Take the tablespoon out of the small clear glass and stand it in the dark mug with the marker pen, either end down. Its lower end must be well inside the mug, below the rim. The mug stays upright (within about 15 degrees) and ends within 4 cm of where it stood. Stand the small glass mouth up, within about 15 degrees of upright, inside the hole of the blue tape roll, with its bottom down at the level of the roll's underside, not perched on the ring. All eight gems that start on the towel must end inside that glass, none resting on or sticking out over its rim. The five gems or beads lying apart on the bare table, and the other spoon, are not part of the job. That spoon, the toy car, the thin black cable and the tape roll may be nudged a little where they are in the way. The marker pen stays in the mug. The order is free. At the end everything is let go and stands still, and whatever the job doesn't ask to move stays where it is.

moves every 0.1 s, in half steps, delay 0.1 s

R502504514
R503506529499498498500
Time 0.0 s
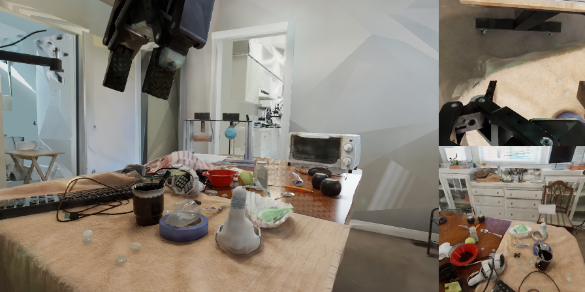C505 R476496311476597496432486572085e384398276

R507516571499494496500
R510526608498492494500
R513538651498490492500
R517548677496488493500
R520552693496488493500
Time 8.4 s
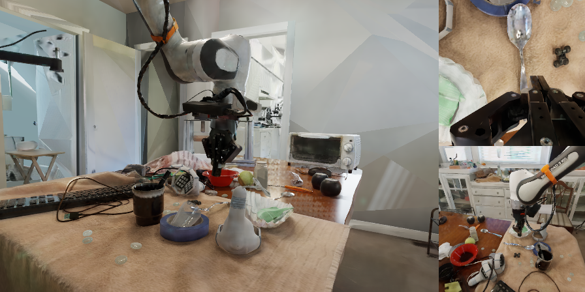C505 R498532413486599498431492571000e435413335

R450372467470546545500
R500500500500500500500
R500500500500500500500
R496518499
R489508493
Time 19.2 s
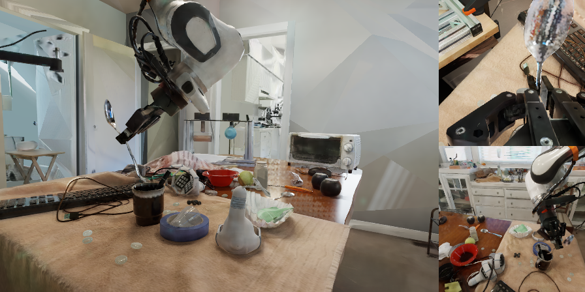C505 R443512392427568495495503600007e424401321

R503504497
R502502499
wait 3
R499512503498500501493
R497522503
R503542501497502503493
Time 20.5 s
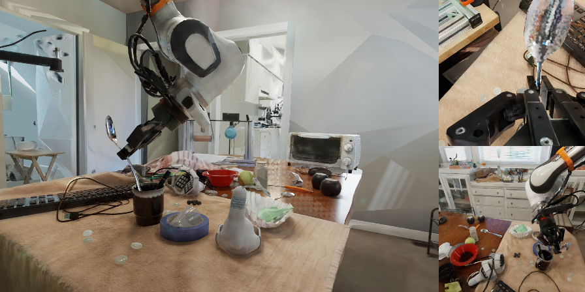C505 R444522391427568494498507600007e426404324

R514552512504504507493
R512542513506504506493
R513534515506504506493
R512528513506504506493
R510520514507504508493
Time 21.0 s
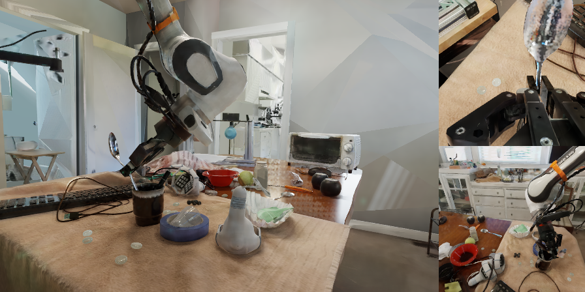C505 R446531390427568495501508600007e430407328

R508514512507502508493
R508510512506502506493
R508508512504502507493
R508508512506502506493
R508508512506502506493
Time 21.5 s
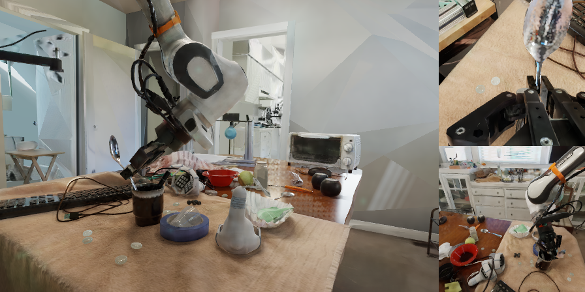C505 R446532391427568496502508600007e431407329

R508506512504500507493
R505504509
R500498506
R495494504
R494492502
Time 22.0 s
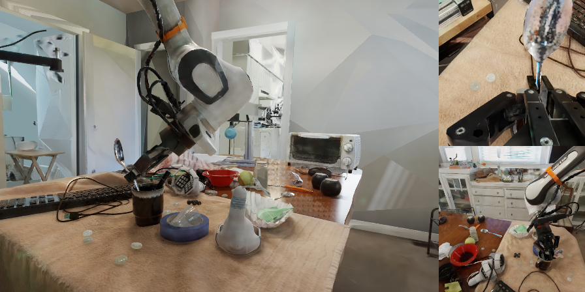C505 R448534392425566498502506600007e433409330

R496492499
R496494499
R497496497
R499498496
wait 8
R497498497499500498515
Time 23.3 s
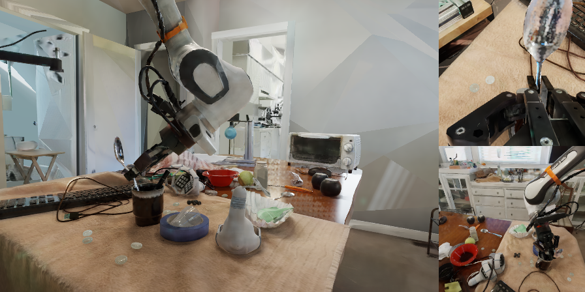C505 R447533392424565497501506600007e433409330

R497498497499500498515
R497498497499500498515
R499500498499500498507
R502488499
R504474501
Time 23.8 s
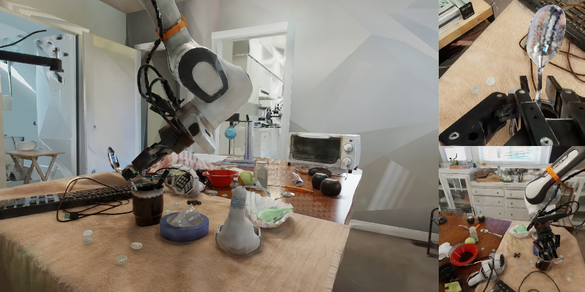C505 R447533392424565497501506600023e433409330

R515450502499496498500
R525430501498492501500
R550436506498478501540
R574452511499468503540
R605478520497448505539
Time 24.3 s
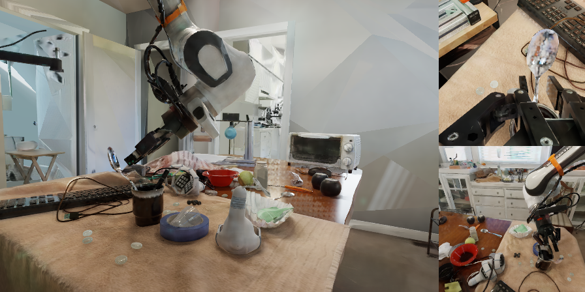C505 R451521392425566492494505600033e433409330

R628502528499432509531
R638536533497422511522
R637564537498416513514
R624594529496414514506
R613612522496414516500
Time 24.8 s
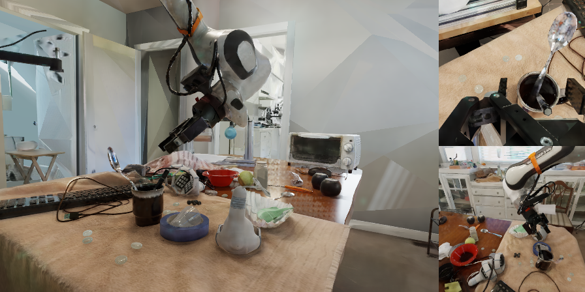C505 R468519393433564463455505589064e441421340

R594626513496418514500
R578632507498422513500
R558618505497432511500
R545602503499442509500
R533572505498458507500
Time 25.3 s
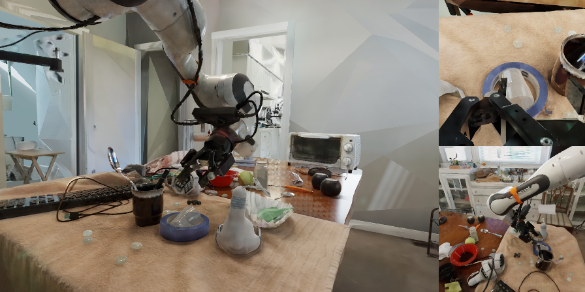C505 R482538392454560435419502559064e448445354

R527554506499468504500
R521536508501480504500
R516526510501486502500
R513522509501492502500
R509522508501492502500
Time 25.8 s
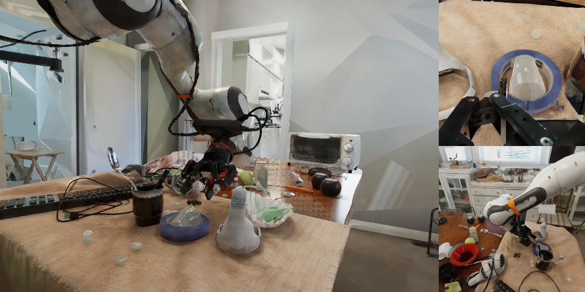C505 R485544392462559429412500547064e448452357

R508524506501492502500
R506524505499492503500
R506522505
R503518503
R503508501
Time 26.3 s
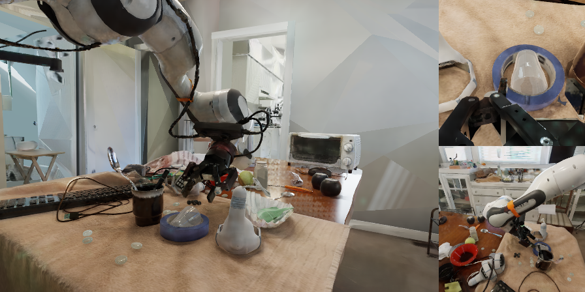C505 R486547392464559428410499544064e448454358

hold
R502492499
R501490497
R499494498
R497496497
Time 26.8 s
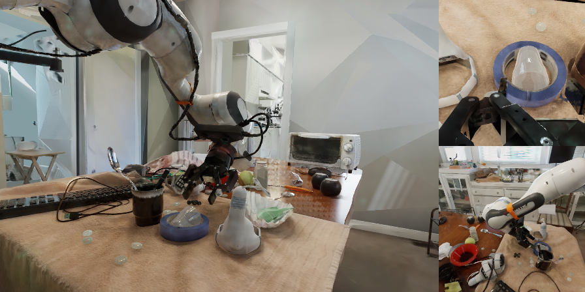C505 R486547393464558427410499544064e448456359

R497498497
R495498497
R495498497
R497500497
R497500497
R493504490500502500500
R490510482500504500500
R487516473
R487520471501506497500
R487518473503506497500
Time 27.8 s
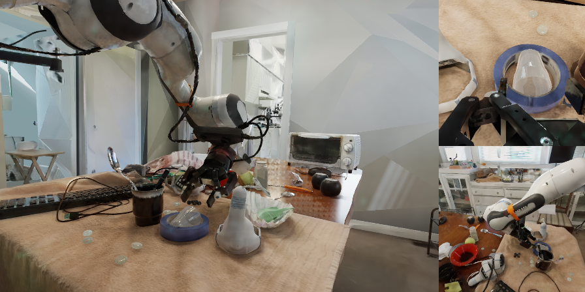C505 R485548390464557426410499544064e448455359

R487516477503508497500
R486512483505508496500
R486512488505506496500
R487508493505506496500
R489504499505506496500
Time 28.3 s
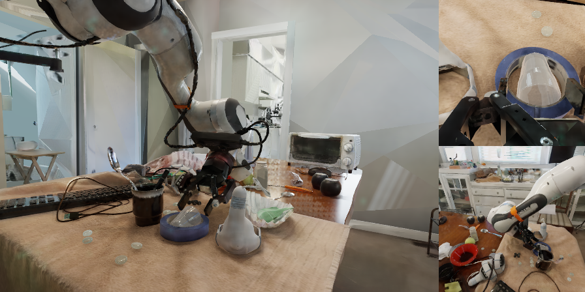C505 R484551386463556426410499544064e448451357

R492502502505506496500
R495502504505506496500
R495500504503506497500
R495500504504506499500
R497500503502504499460
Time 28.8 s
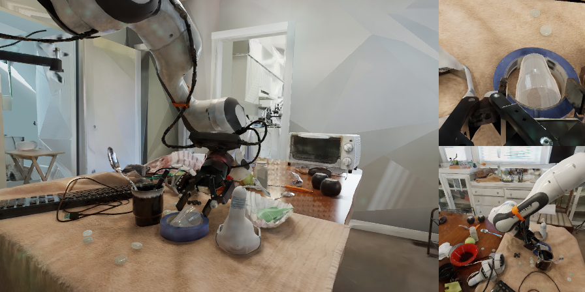C505 R484551385463558427411500545064e447449357

R497502503500502500460
R499502503500500500460
R499504503500500500460
R501504502500500500460
R501504502500500500460
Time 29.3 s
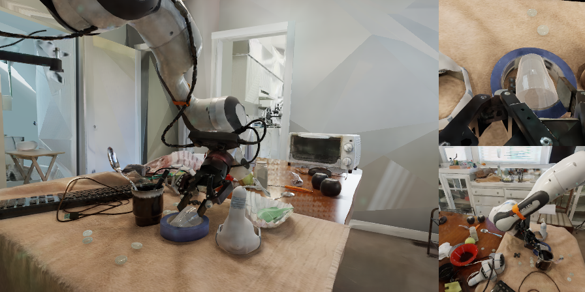C505 R483551386462558428412500547047e448448356

R503488501500500500460
R502474499
R502452499504500499490
R500432500506500498490
R498430494516500491490
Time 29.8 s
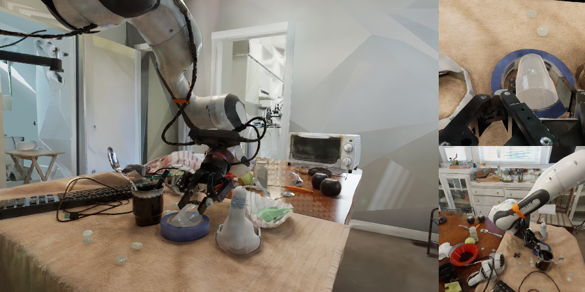C505 R484548386463560429412500547047e447444354

R495438491527500485490
R490452486539500477490
R485458479548500473490
R479462471554500471490
R475462466556500470490
